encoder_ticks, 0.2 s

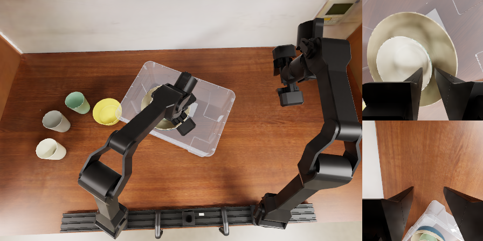R joints -9 111 109 -72 0 77, 424 -313 215, 29 -5 -96, -96 -8 -28, 50. L joints -32 112 85 -50 -9 22, 368 48 98, 27 2 -96, -77 -59 -23, 20. Camera 66 28 794, 36 -1 -93, -3 -100 0
1949,3311,3294,1231,2052,2924,50,1683,3322,3016,1479,1944,2301,20

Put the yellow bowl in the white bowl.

1949,3311,3294,1231,2052,2924,49,1682,3314,3037,1450,1944,2301,34
